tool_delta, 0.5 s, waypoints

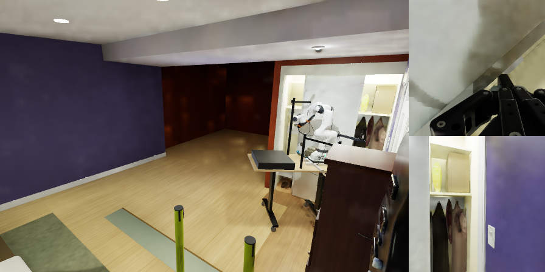R 1483 675 3235, 53 34 78, -64 76 11, 0. Camera 1067, 0 26 96, 100 0 0

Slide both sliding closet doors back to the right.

R576427497504516543499
